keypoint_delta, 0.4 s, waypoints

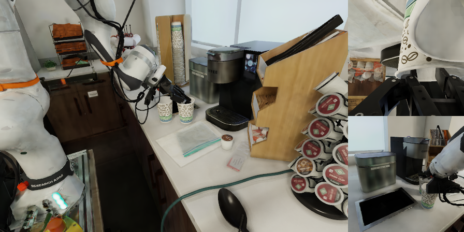R 40 359 773, 77 64 -7, 9 0 100, 33. Camera 468, -4 49 87, 100 7 0

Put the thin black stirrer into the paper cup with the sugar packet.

R496489501502498504501498495
